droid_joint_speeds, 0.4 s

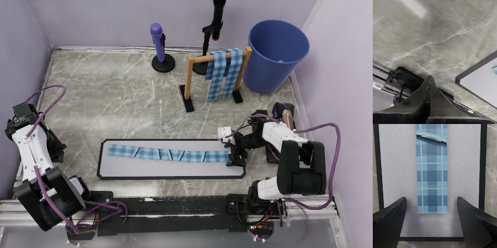R joints 0 81 36 -48 -46 -92, 185 -211 31, -4 72 -69, 100 3 -2, 76. L joints 34 61 44 -64 -2 -10, 124 390 92, 12 11 -99, 70 -72 0, 0. Camera -217 -6 980, 49 -4 -87, 1 -100 6

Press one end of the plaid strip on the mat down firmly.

[-0.06, -0.24, 0.14, -0.24, 0.04, 0.26, 0.13, -0.30, -0.01, -0.04, 0.02, -0.05, -0.29, 1.00]
